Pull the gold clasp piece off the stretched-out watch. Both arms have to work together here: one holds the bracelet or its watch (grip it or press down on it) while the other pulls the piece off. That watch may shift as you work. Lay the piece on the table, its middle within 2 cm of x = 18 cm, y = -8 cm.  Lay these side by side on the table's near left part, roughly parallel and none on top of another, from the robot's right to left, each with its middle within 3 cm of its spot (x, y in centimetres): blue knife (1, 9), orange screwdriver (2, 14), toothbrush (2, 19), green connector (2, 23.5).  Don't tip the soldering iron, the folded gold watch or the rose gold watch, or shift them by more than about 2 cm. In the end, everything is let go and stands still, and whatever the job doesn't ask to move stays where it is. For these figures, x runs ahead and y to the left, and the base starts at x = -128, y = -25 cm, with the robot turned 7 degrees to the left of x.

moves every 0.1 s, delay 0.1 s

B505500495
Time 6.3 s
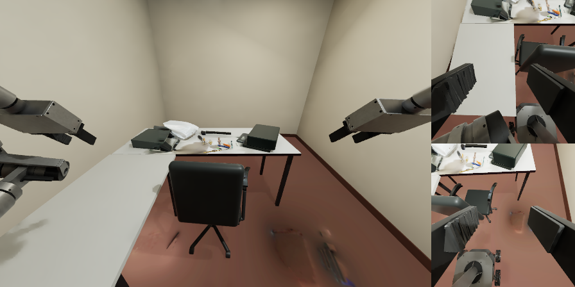C526 R609548360496576565600504502072e670519282 L384549355496579562600502504072e363554324 E500527

R499497500 B510500490
R499498500 B515501485
R500499500 B518501484
B519501482
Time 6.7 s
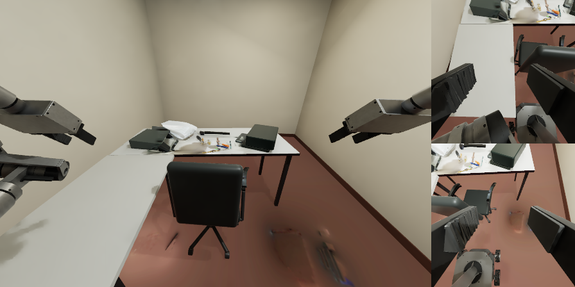C526 R611548360496576565600504501072e671519282 L386549358497579562600502503072e364554326 E500527

R500498501 B519501482
B519501482
B519501482
B519501482
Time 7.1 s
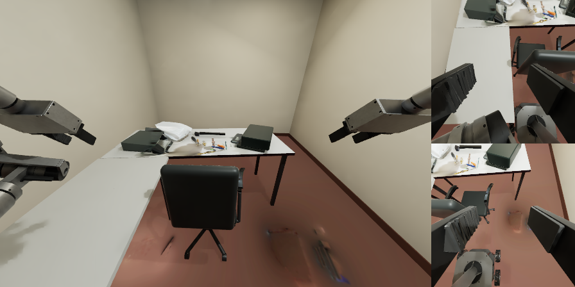C527 R613550362497576565600504501072e673521283 L388552360497579562600502502072e367556329 E500527

B519501481
B519501481
B519501481
B519500482
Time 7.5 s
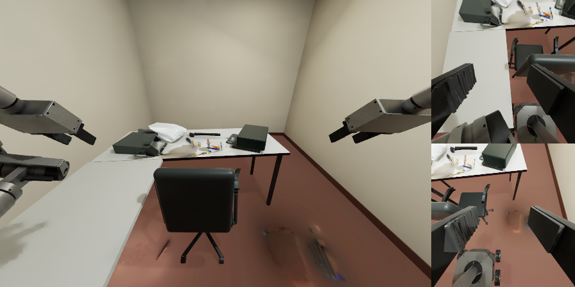C526 R611548358497576565600504499072e669519279 L386549359498579562600502501072e364554328 E500527

B519500482
B519500482
B519500482
B519500481
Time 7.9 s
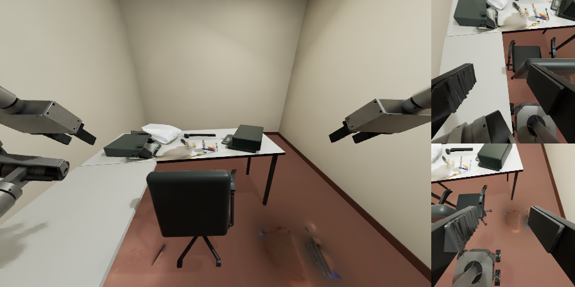C526 R611546358497576565600504499072e670517278 L386548358498579562600502501072e364552328 E500527

B519500481
B519500482
B519500482
B519500482
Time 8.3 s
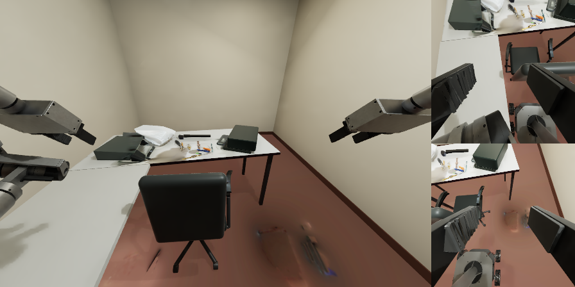C526 R611548364496576565600504502072e672519286 L386550359496579562600502504072e365554327 E500527

B519500482
B519499481
B519499481
B519499482
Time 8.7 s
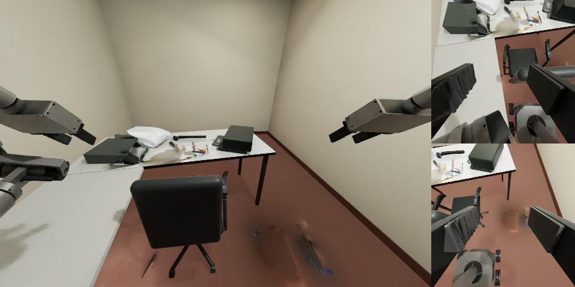C526 R607548363497576565600504500072e666519284 L382549363498579562600502502072e360554331 E500527

B519500482
B520500482
B520500482
B520500481
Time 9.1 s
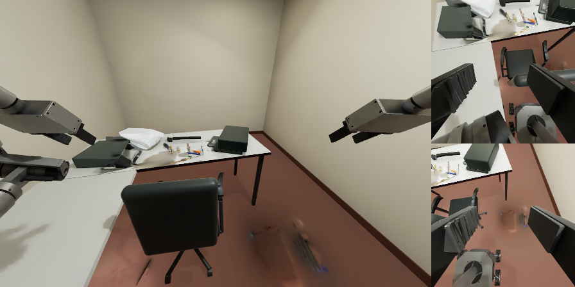C527 R612549359497576565600504499072e671521280 L387551360498579562600502501072e365556330 E500527

B519500482
B519500482
B519500482
B519500481
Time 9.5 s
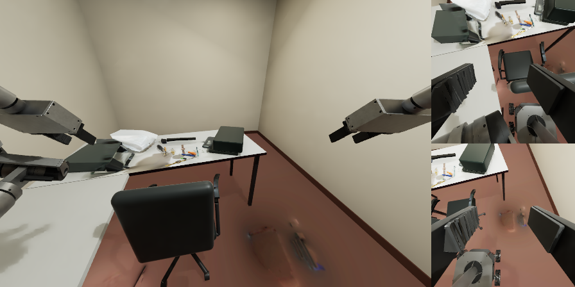C527 R611549359497576565600504500072e670521280 L386551359498579562600502501072e364556328 E500527

B519500481
B519500481
B519500482
B519500482
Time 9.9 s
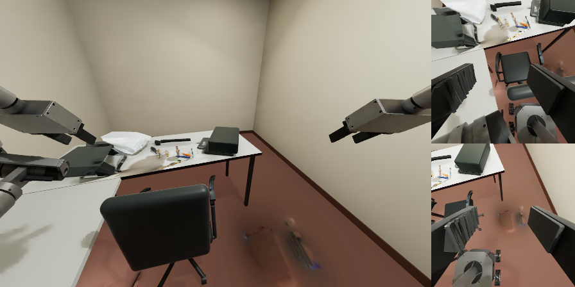C527 R611549360496576565600504501072e671521282 L386551357497579562600502503072e364555325 E500527

B519500482
B520500482
B520500482
B520500481
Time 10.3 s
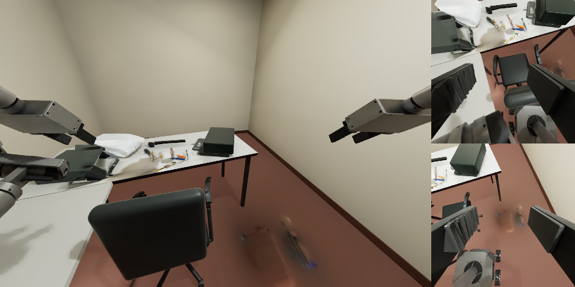C526 R606550360497576565600504500072e665521281 L380551360498579562600502501072e359556329 E500527

B519500481
B519500482
B519500482
B519500482
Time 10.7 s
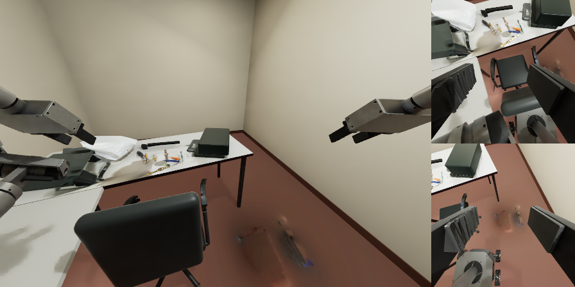C526 R611548360497576565600504500072e670520281 L386550360498579562600502501072e364554329 E500527

B519500482
B519500482
B519500481
B519500481
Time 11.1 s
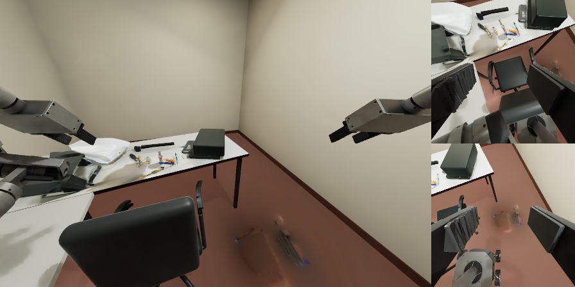C526 R611548357497576565600504500072e670519277 L386550357498579562600502501072e364554326 E500527

B520500482
B520500482
B520500482
B519500482
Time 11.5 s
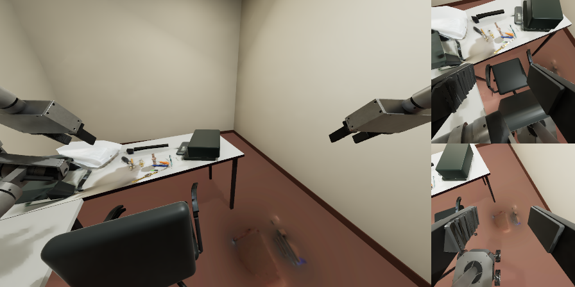C526 R612549360497576565600504499072e671520280 L387551361498579562600502501072e365555330 E500527

B519500482
B519500481
B519500481
B519500481
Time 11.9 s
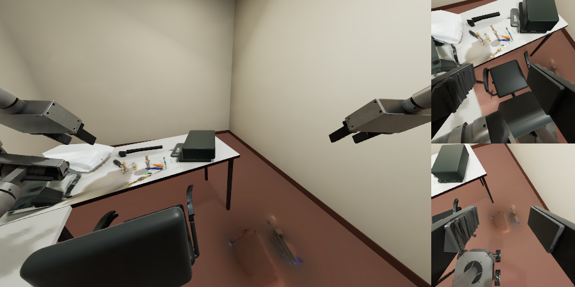C527 R613551358498576565600504499072e671522279 L388552360498579562600502501072e366557330 E500527

B519500482
B519501482
B519501482
B520501482
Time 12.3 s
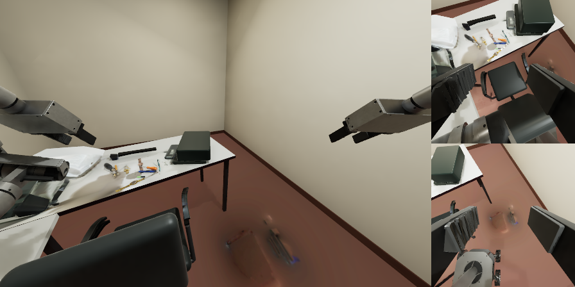C527 R610549357497576565600504499072e669521278 L385551358498579562600502501072e363556327 E500527

B520500482
B520500482
B519500482
B519500481
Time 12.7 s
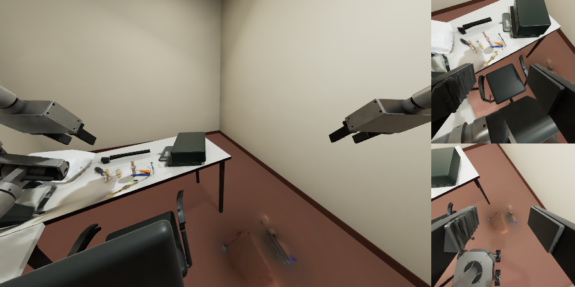C526 R611549360497576565600504499072e669520280 L386551361498579562600502501072e364555330 E500527

B519500481
B519500481
B519500482
B519501482
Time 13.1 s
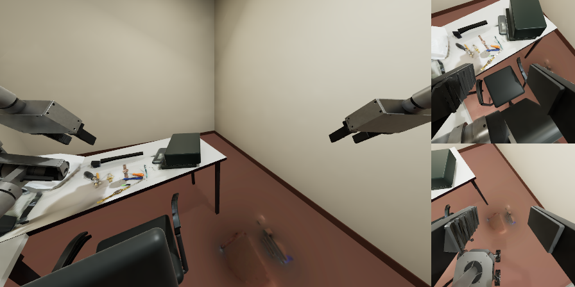C526 R612552360497576565600504501072e672523281 L387554358497579562600502502072e366558327 E500527

B519501482
B519501482
B520500482
B520500482
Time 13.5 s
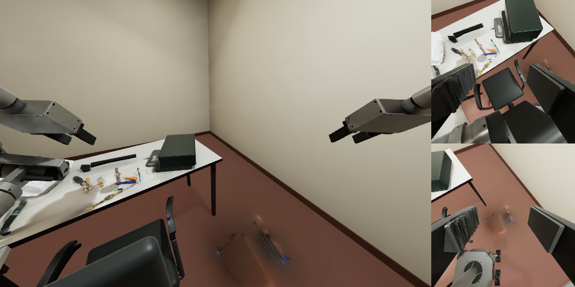C526 R607550358497576565600504500072e666521279 L382552358498579562600502502072e360556327 E500527

B515500487
B510500492
hold
hold
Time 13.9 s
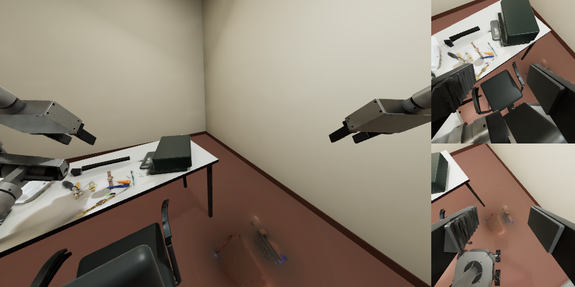C526 R609549359496576565600504501072e669521280 L384551357497579562600502502072e362555325 E500527

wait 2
B502505495
B503510490
B504515486
B504518484
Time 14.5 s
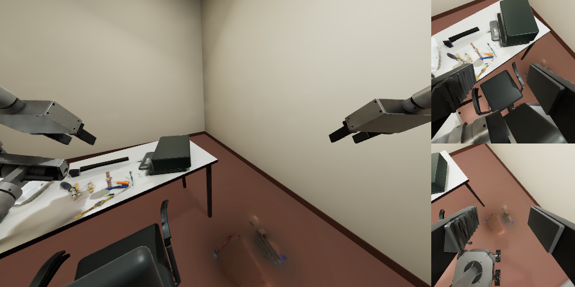C526 R609549358497576565600504500072e668521279 L383551357498579562600502502072e362555326 E500527

B505519483
B505519483
B505519483
B504519482
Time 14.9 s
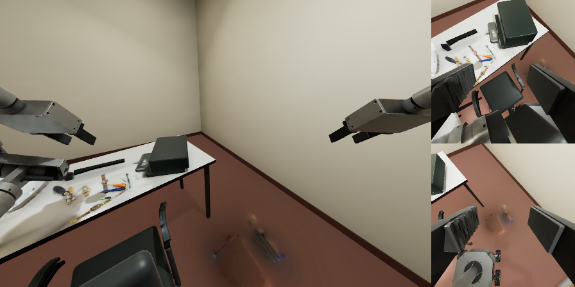C526 R610549357497576565600504499072e668520277 L384551358498579562600502501072e362555327 E500527

B504519483
B504519483
B504519483
B505519483
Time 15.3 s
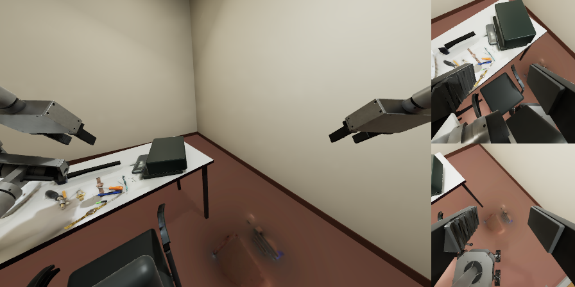C526 R610551359497576565600504500072e669522280 L385553359498579562600502502072e363557328 E500527

B505518482
B505518482
B504518483
B504519483
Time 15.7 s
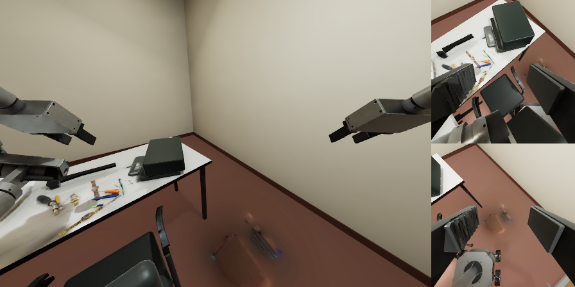C526 R611547358498576565600504499072e669518278 L386548360498579562600502500072e364553329 E500527

B503514488
B502510492
B501505496
hold
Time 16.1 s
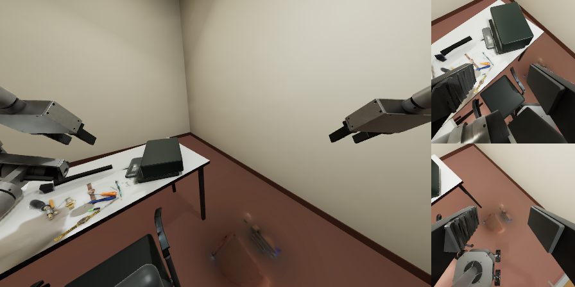C527 R612550356497576565600504499072e671521276 L387551356498579562600502501072e365556325 E500527

hold
hold
L502501501e500500500
L506504505498501500500e500500500
L512509510495501500500e499500499
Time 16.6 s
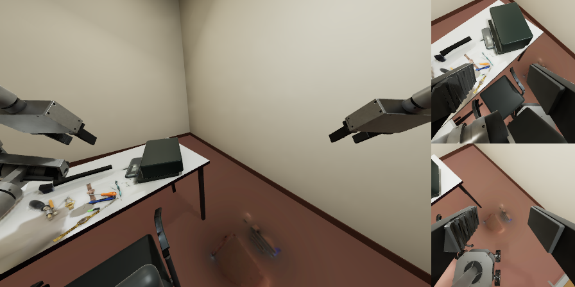C527 R612550356497576565600504500072e671521277 L387552357498579561600501501072e365556325 E500527

L518515515492501499500e498501499
L521521519490501499500e498501498
L523528523488500499500e498501498
L524536527487498498500e498502498
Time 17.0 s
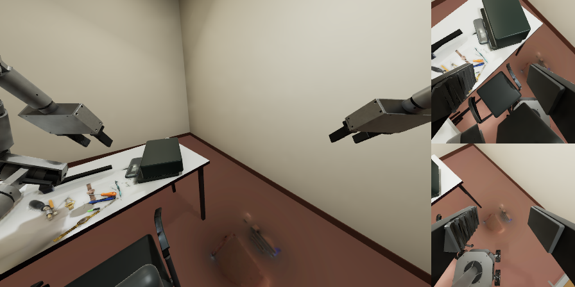C527 R612550356497576565600504500072e671521277 L397560366501587550600499499072e364557324 E500526

L522544529487496497500e498503498
L518551531487495497500e498504498
L512558533487492497500e499504498
L503565535488489497500e499504498
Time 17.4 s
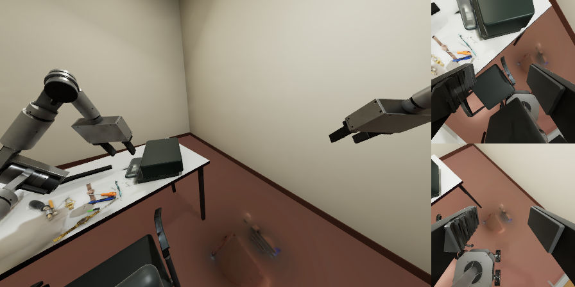C527 R612550356497576565600504500072e671521277 L406581380503594533600494507072e363558324 E500526

L493570535490487498500e498505498
L481572535492485499500e498505498
L470572534495484500500e499505498
L458569532497483501500e499506498
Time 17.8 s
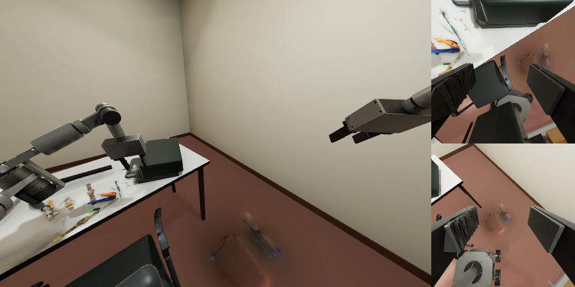C527 R612550356497576565600504500072e671521277 L400611396501597523595492529072e363560323 E500526

L447564529500483503500e499507498
L440557526502484505500e499507498
L435549522503485506500e500506499
L434539519505487507500e500506499
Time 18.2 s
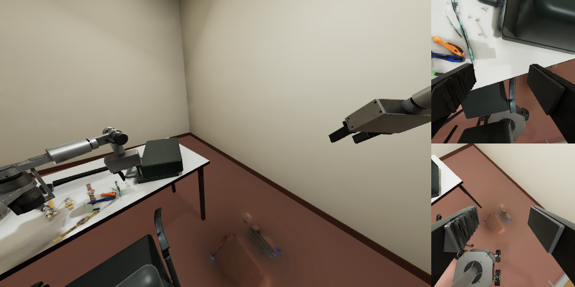C527 R612550356497576565600504500072e671521277 L376635408490596525586496551072e363562322 E500526

L436530515505489507500e499506498
L443522511505491507500e500505499
L453514508505493506500e499504499
L464508505503495505500e499503499
